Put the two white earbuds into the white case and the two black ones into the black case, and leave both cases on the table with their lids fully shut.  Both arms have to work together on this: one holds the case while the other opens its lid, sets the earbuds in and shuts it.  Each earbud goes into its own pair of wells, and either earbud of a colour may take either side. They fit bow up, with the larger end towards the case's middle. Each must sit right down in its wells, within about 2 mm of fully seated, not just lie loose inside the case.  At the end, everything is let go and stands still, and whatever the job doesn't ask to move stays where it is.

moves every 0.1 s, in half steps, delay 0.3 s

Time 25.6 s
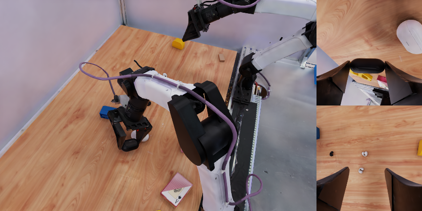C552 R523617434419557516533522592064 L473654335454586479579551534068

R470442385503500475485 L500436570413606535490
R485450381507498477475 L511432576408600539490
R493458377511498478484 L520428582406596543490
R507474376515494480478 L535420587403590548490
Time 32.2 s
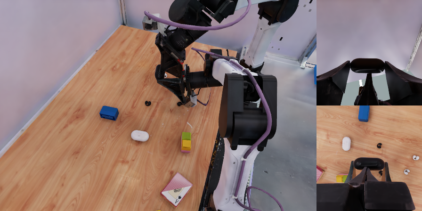C552 R501612377431573500509508599000 L503625380404526512486496401068

R484504508505500496500
R488506507505500493500
R494500505503498495500
R499490506 L496506501
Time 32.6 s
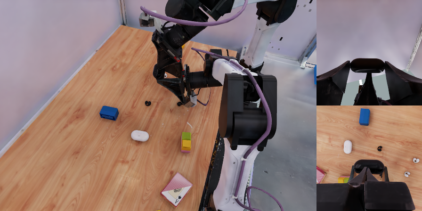C552 R498611378431572501510509599000 L503624380404525512486496401068

R499490506 L497506503
R502490506 L498506501
R502490506 L498506501
R502490506 L498506501
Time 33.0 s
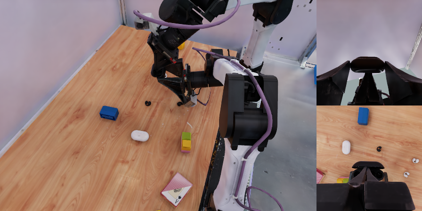C552 R497612378433574501510508599000 L503623380404524512486496401068

R502490506 L498506501
R502492506 L498506501
R501492504 L498508501
R502494506 L498508501
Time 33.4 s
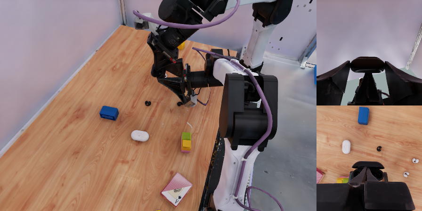C552 R497612378433574501509507599000 L503623380404524512486496401068

R501494504 L498508501
R501494504 L498508501
R503494503 L498506501
R503494503 L498506501
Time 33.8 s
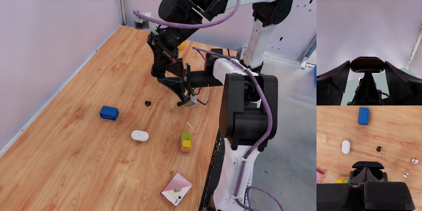C552 R496612378433574501509507599000 L503623380404525512486496401068

R501494502 L498506501
R503494500 L500506500
R503494500 L500504500
R503496500 L501504502
R503498500 L500504500
L500504500
L500504500
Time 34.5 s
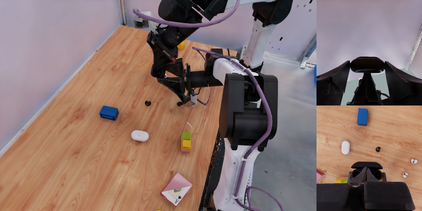C552 R496611379432574502510507599000 L503623380404525512486496401068

hold
hold
R502504499
hold
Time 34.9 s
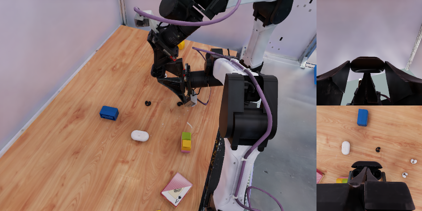C552 R496611379432573502510507599000 L503624380404525512486497401068

hold
R506498498
R510492497
R523478494497502497500 L500504497
R533462493496502495500 L498508494
R539458497493504488514 L497508474
R545468495489506480506 L496508454496500501490
R537508514483518470508 L497500433
R527552533477528456500 L496482426506500501490
R522610549472542443513 L498472434511500501490
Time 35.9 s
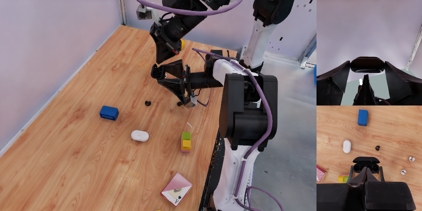C552 R500601380432573501512510599007 L503627376404526511486492401068

R519644562467554437510 L500474449513500500490
R535666549459558430516 L500484472511500501490
R548680533452560425510 L500494484508500501490
R563688508448562421517 L499496493506500501490
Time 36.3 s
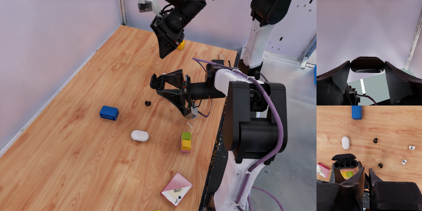C552 R501608389444583504530515594017 L503625367404526512486493401068

R575692491445564416511 L499494496
R586686469449558418515 L499494496
R585672456452554423508 L501494494
R573646451462542438508 L501494494
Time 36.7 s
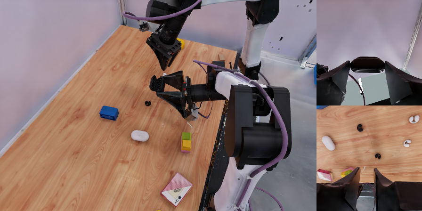C552 R507634397477597500562515577036 L503625366404526512486494401068

R562624449470532450500 L499494496
R541588462478522466500 L499494498
R526562471482516478500
R518536480487512485500
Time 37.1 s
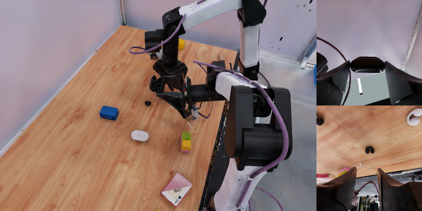C552 R518658394507599486579503561046 L503624365404526512486496401068

R520526484491510486500
R523522487492508484500
R528522487493508482500
R530520489493506482500
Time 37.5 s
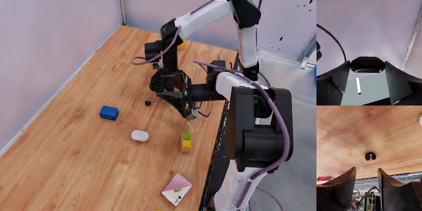C552 R518663392507598482582505558046 L503624365404525513486497401068

R530520489492506481500
R528518490493506482500
R522512492496504485500
R516502497498502491500
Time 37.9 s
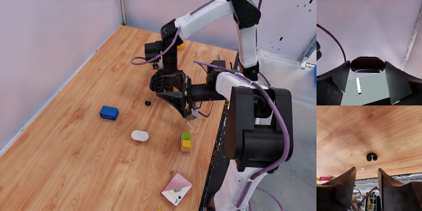C552 R519664392508598480583504556046 L503624365404525513486497401068

R510496500
R506496501
R504498502
hold
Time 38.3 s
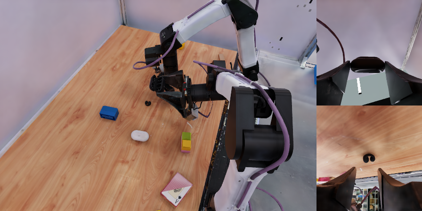C552 R521666391513597478584501555046 L503624365404525513486497401068

hold
hold
hold
R500508503501496502500
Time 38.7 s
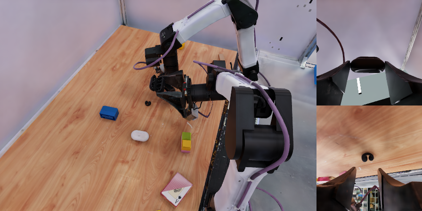C552 R521666391514596478584500555046 L503624365404525513486497401068

R500518503501490502500
R498534501501488502500
R497548500501486502500
R494548499501488504500
R492538499501488504500
R487522500501490507500
R484514500502492509500
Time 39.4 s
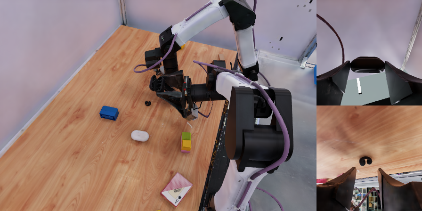C552 R523671391518596478582498556046 L503624365404525513486497401068

R487510500502492509500
R487508500501492507500
R490508500501494507500
R490508500501494507500
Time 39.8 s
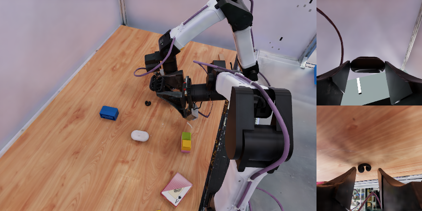C552 R523672391518596478582498557046 L503624365404525513486497401068

R492508499502494506500
R496506501501496504500
R498506501
R501504502
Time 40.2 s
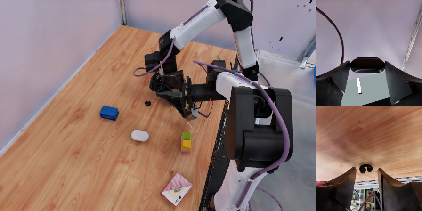C552 R521673391515596478581500559046 L503624365404525513486497401068

hold
hold
hold
R503500500502498499500
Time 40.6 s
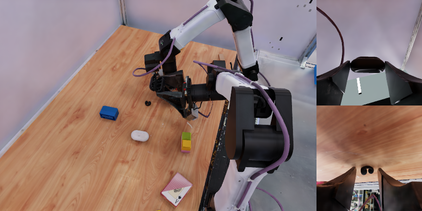C552 R521673391514596478580501559046 L503624365404525513486497401068

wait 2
R503500497500496500500
R503498497
R503498495
R502498496499496498491
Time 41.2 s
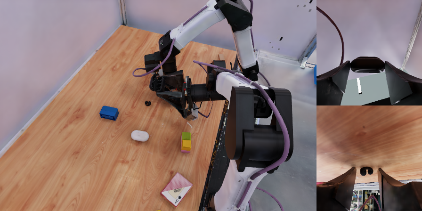C552 R521674391515597479580501560046 L503624365404525513486496401068

R503500497499498498491
R502498499499498498493
hold
hold
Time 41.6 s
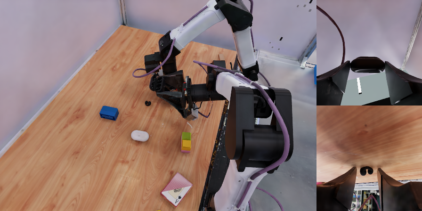C552 R521674391515597479579501561038 L503624365404525513486496401068

hold
R500498500500500500488
R497498500500500500489
R497498500501502502492
hold
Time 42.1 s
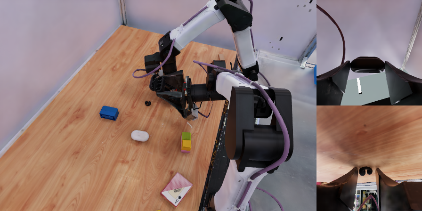C552 R522674391516596479579500562030 L503624365404525513486496401068

R497498500
R496498498
R496498498500500500494
R496498498500500500494
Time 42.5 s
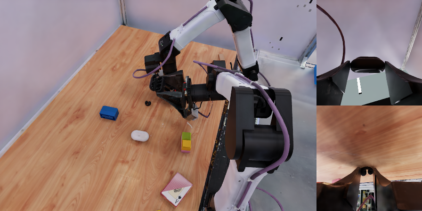C552 R522674391516596479579500562026 L503624365404525513486496401068

R496498498500500500495
R497498500500500500506
hold
R500498500
R501498502
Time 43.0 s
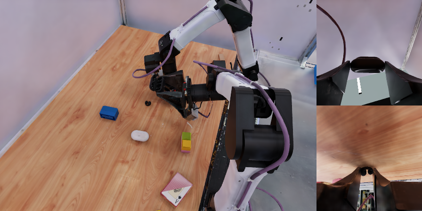C552 R521674391516597479579501562026 L503624365404525513486496401068

R499488506503500500500
R498478510505498503500
R482446525514494514500
R468416539521488529500
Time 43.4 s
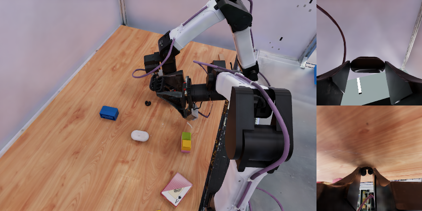C552 R522673391516596479579500562026 L503624365404525513486496401068

R446370551533480550500
R433336557540470568500
R431310551549464582500
R436304545554460585500 L500502500
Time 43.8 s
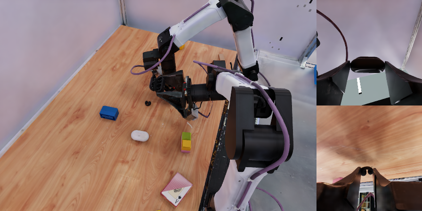C552 R518666394509599487577501564026 L503624365404525513486496401068

R453302528557462585500 L499508514499500498490
R459300516555464584500 L496514527496500498490
R470308498551466582500 L497514554
R476314483546466579500 L498506574497500500490
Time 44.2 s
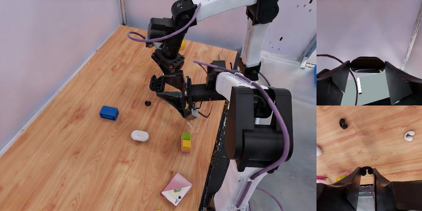C552 R510636397470595506560514579026 L503624365404525512486496401068

R485352466540466568500 L501488577504500499490
R488382453535466559500 L504474569507500499490
R487426449532470546500 L504474540
R487458449530472537500 L504478520
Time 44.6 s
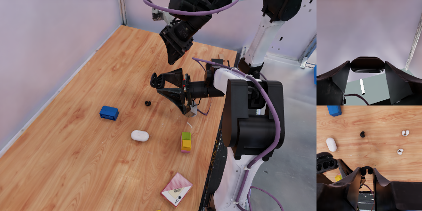C552 R511611392438578513536513592026 L503627375404525512486494401068

R478470469522484539500 L501488504
R471472490514492543500 L500492500
R457476507505500545500 L500492503
R448478512498502545500 L500490503
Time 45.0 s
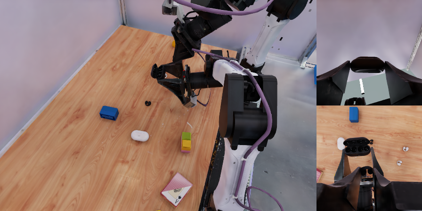C552 R513606381426567510516503599026 L503625380404525512486495401068

R448484509496504539500 L500492503
R451488506497504534500 L500494503
R461476506496506529500
R468470508495506525500
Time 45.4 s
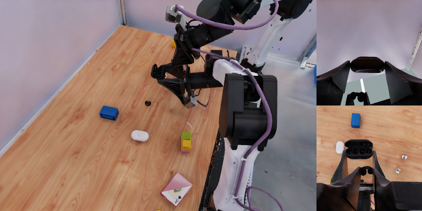C552 R510609381419558510513501599026 L503624380404525512486495401068

R475468510495506522500
R479470512495506519500
R482474512497506518500
R483476514497506515500
